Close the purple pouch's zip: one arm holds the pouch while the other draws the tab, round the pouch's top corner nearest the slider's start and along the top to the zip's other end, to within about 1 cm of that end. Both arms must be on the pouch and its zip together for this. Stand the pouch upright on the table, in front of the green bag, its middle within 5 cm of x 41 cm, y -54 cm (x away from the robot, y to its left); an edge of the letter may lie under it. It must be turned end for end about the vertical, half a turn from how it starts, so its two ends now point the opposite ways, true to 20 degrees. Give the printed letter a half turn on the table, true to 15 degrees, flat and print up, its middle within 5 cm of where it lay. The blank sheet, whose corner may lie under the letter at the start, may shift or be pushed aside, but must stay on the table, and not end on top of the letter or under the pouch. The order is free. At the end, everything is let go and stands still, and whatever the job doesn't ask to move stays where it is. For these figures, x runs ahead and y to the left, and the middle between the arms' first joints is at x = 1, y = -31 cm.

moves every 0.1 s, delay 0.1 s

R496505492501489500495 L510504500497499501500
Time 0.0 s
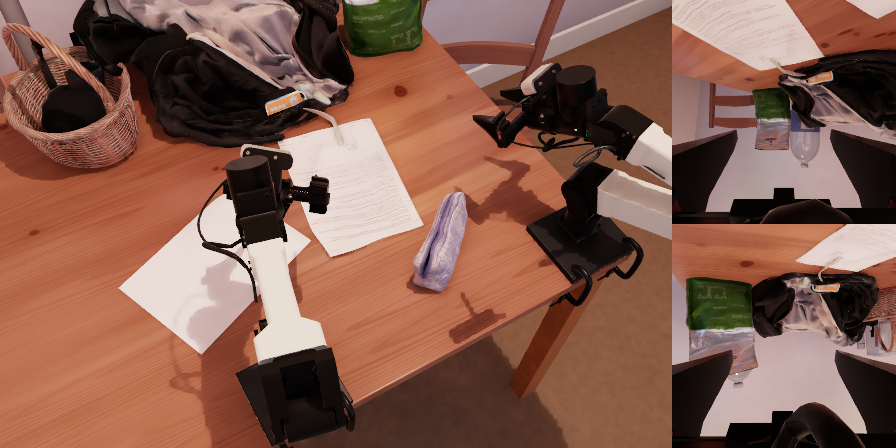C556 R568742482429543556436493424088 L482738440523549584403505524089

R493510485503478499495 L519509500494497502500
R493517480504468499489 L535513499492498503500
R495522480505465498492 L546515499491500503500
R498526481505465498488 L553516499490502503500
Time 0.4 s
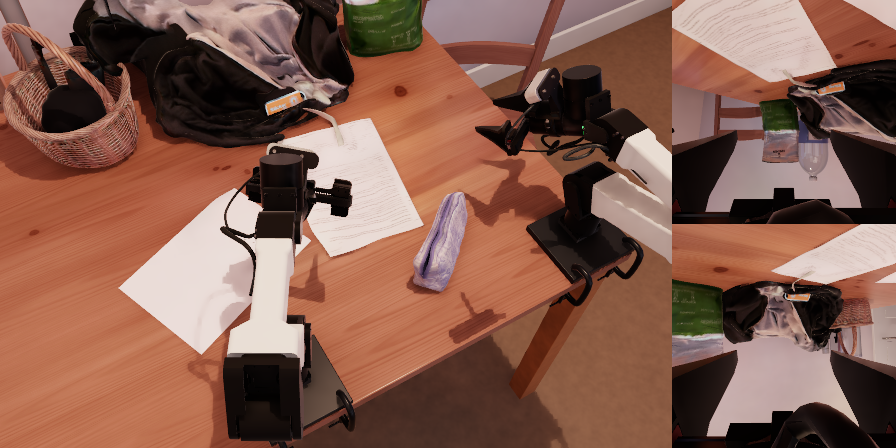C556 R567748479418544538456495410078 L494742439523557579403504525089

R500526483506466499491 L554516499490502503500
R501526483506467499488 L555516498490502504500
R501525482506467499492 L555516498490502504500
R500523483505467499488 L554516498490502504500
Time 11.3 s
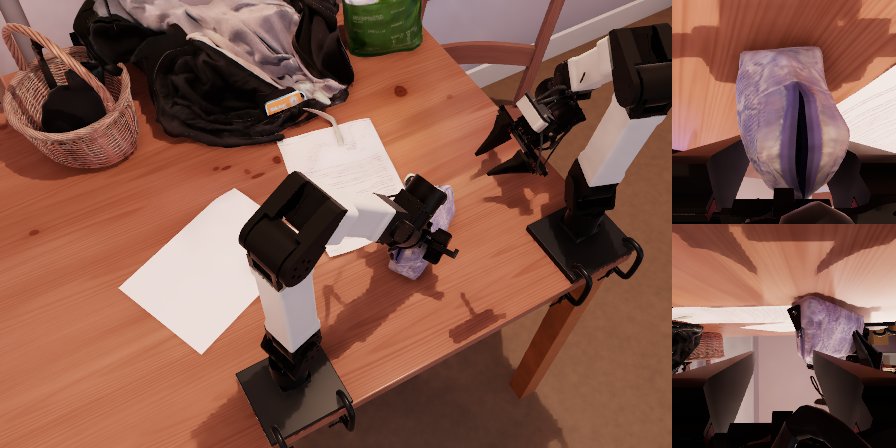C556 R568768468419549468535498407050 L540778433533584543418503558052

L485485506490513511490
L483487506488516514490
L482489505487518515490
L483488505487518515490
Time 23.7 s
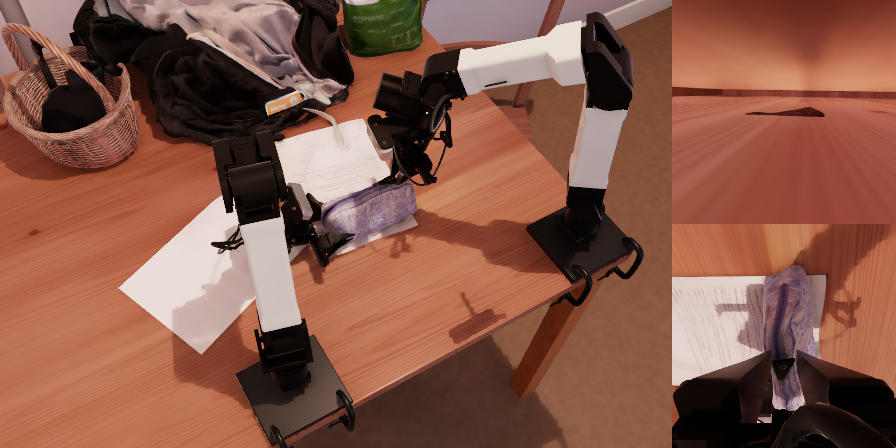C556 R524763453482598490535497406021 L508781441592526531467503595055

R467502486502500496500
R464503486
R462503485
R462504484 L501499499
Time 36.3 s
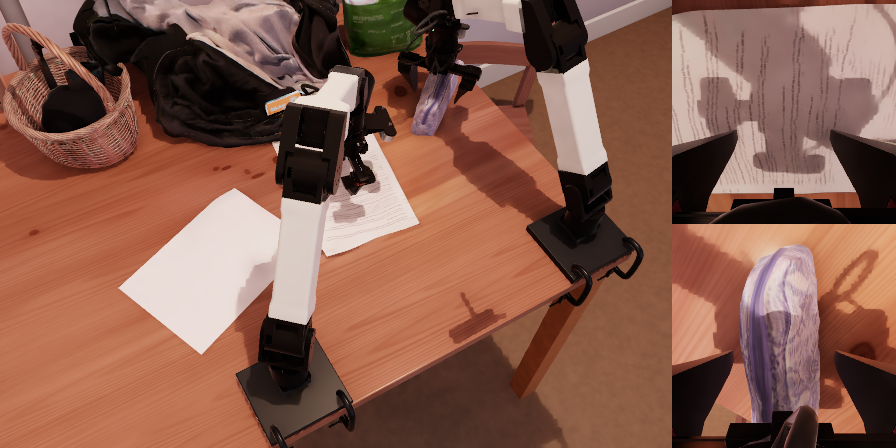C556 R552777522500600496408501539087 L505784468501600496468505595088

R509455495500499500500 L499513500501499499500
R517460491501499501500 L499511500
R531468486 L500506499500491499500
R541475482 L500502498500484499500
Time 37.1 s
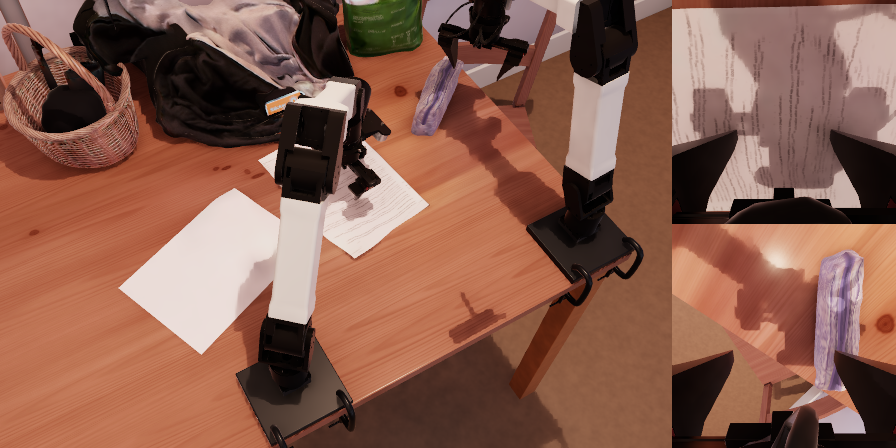C556 R570754513499600497408500540087 L505788468503600498436503576088

L503501488499442499500
L503501488499442499500
L502502491499442499500
L501502494499442499500
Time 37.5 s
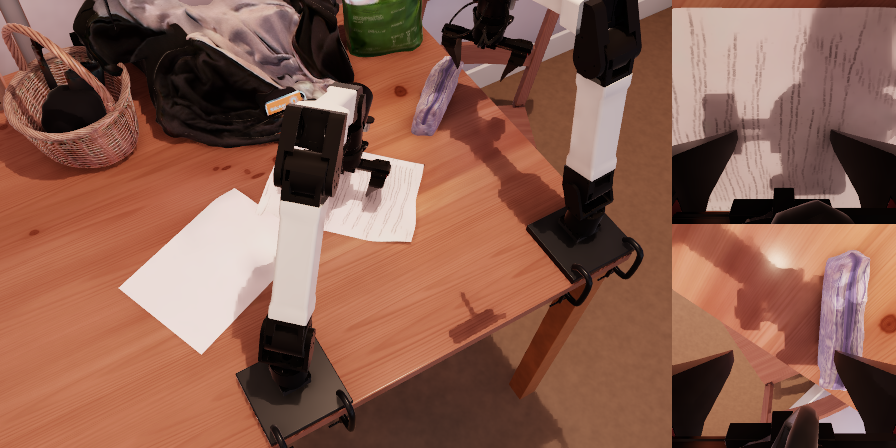C556 R571753513499600497408500539087 L505788466503600501401503517088

L500502496499442500500
L500502497499442500500
L499502498499442500500
L499501498499442500500
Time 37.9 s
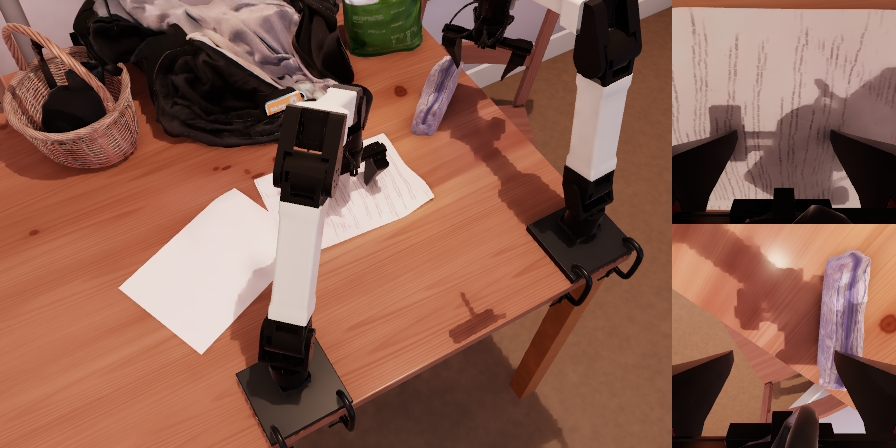C556 R571753513498600498408500539087 L505788466502600503414504448088

L498501498499442500500
L498502498499442500500
L497502498499442501500
L497502497499442501500
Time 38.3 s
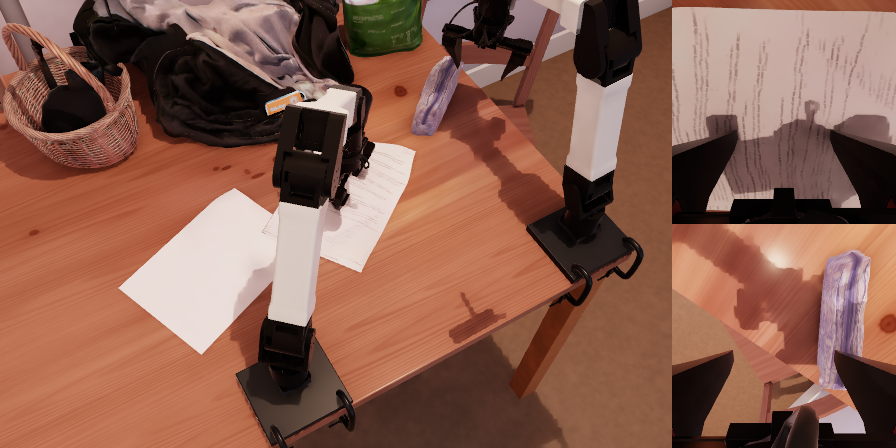C556 R571753513498600498408499539087 L503788466501600504469504405088

L497502499498449501500
L498502500498457501500
L499502503498469501500
L500502505498478501500
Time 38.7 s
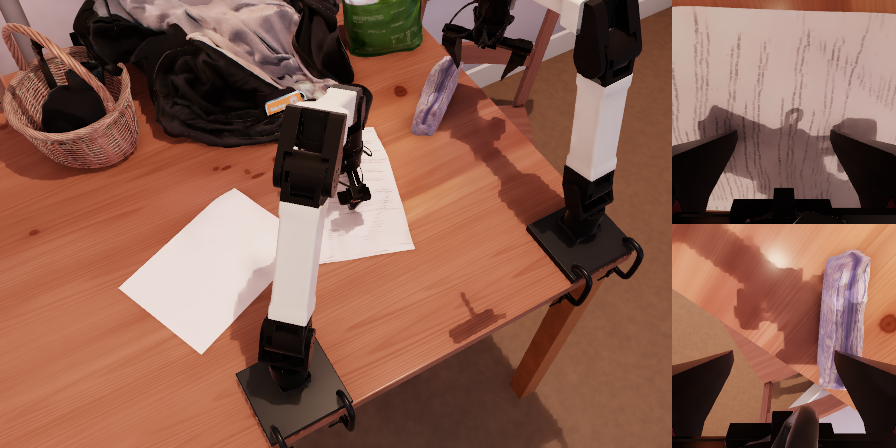C556 R571753513498600498408499539087 L503788466498600503527504404088

L499502504498488501500
L499501502498495502500
L498492499
L497483497
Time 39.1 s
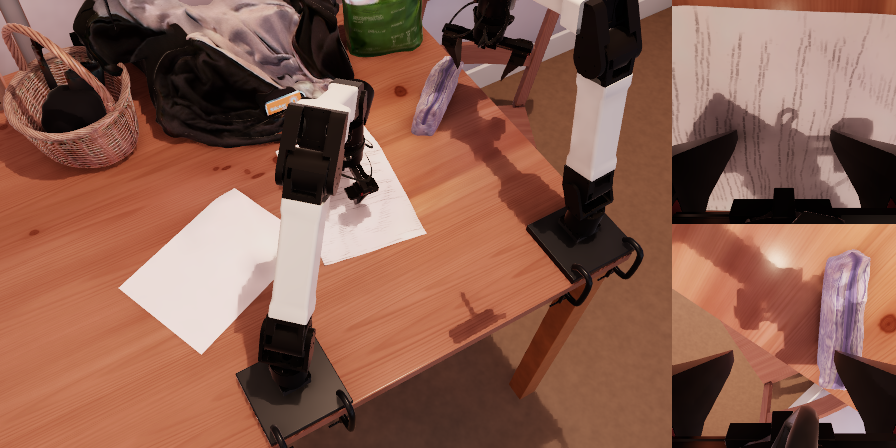C556 R571753513498600498408499539087 L503788469498600503539503408088

L494469493
L491459490500500501500
L480460476
L470467464500500501500
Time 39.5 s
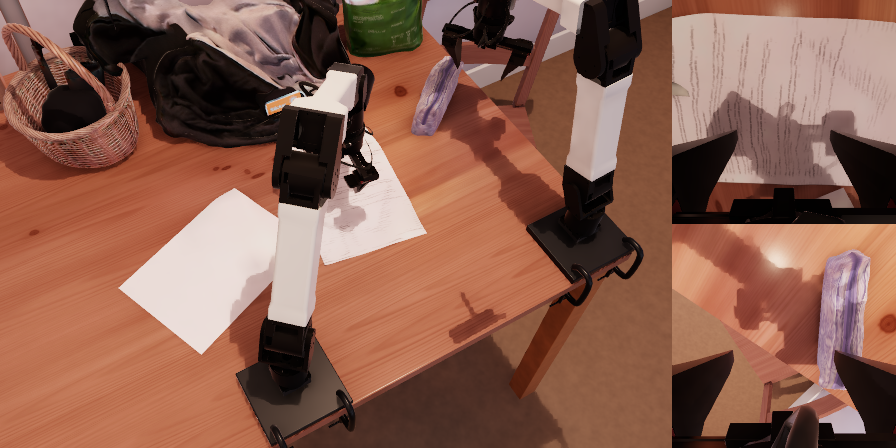C556 R571753513498600498408499539087 L502776467498600504539504408088

L465472455
L464474453498501502500
L464475451498501502500
L463476450
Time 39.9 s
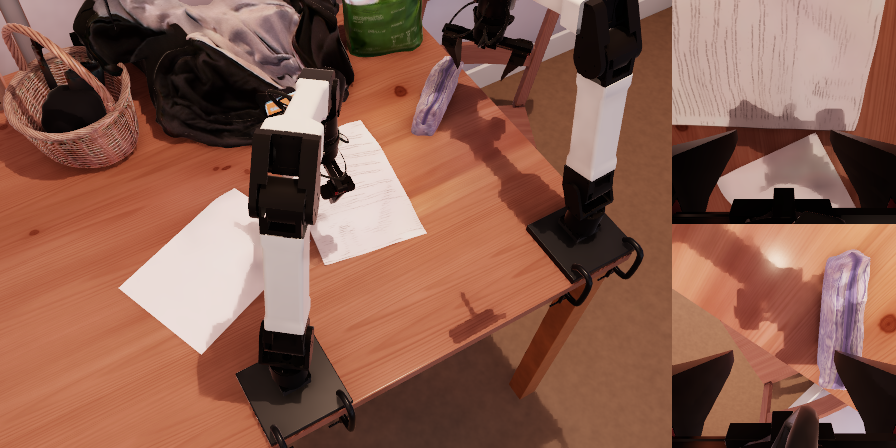C556 R571753513498600498408499539087 L490765451498600504539504408088

L469480458
L474485465498500501500
L485493480
L493497490
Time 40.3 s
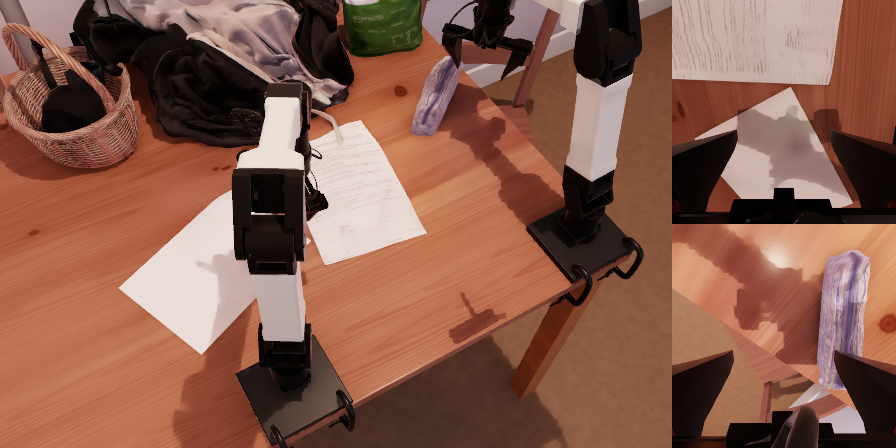C556 R571753513498600498408499539087 L480758437498600504540504408088

L497500496
L497499497
L498499497
L498499497
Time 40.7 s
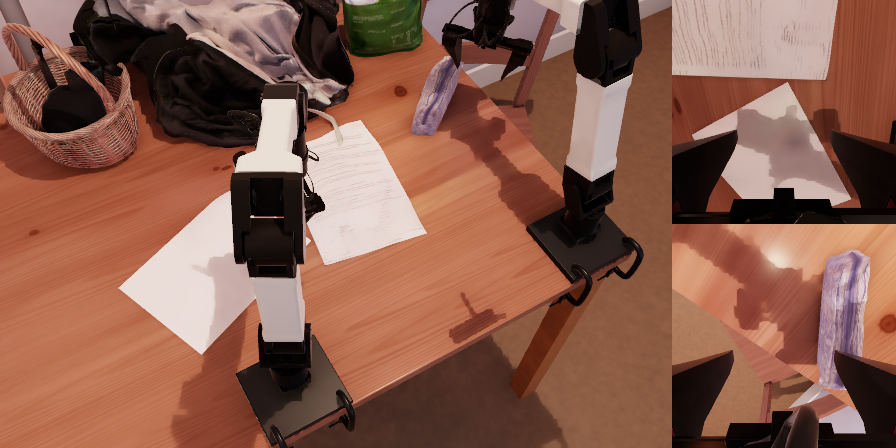C556 R571753513498600498408499539087 L479758436498600503539503408088

L498499497
L498500498
L498500499
hold
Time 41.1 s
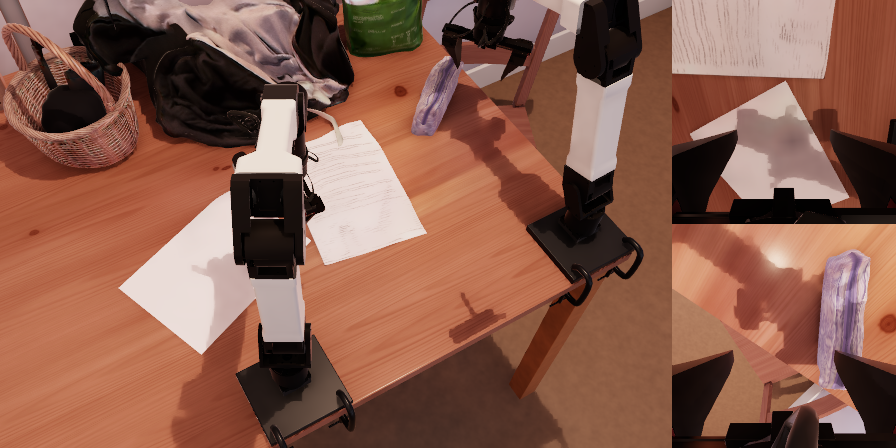C556 R571753513498600498408499539087 L479757435498600503539503408088

hold
hold
hold
hold
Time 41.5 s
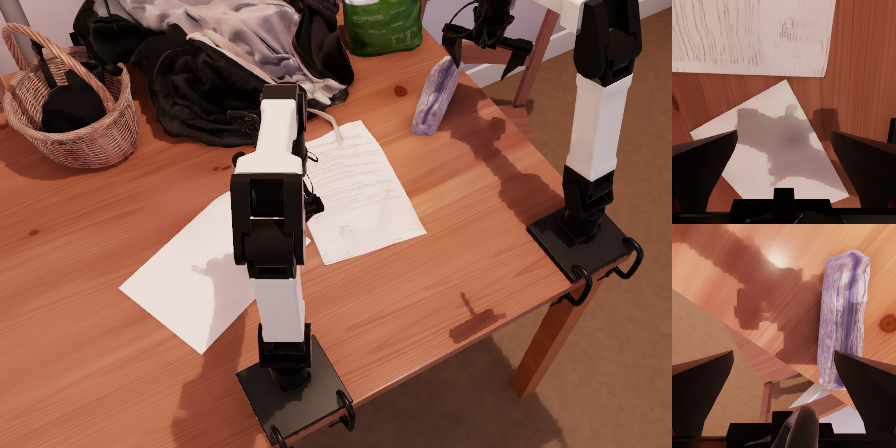C556 R571753513498600498408499539087 L479757435498600502539503408088

hold
hold
hold
hold
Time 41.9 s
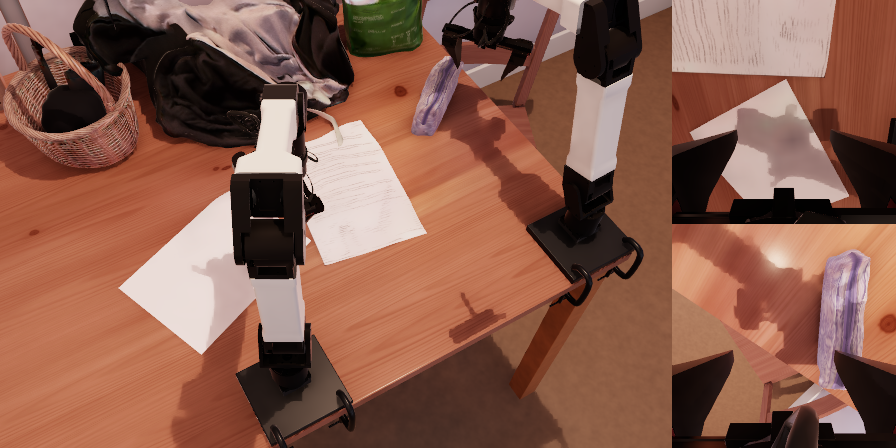C556 R571753513498600498408499539087 L479757435498600502539503408088

hold
hold
hold
hold
